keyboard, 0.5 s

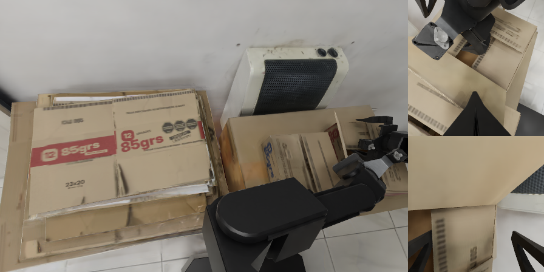R 574 628 292, -27 78 56, -3 -59 81, 98. L 484 570 160, 58 71 40, 56 1 -83, 0. Camera 733, 10 92 39, 99 -11 0

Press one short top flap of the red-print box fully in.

R> a1 r6 w1
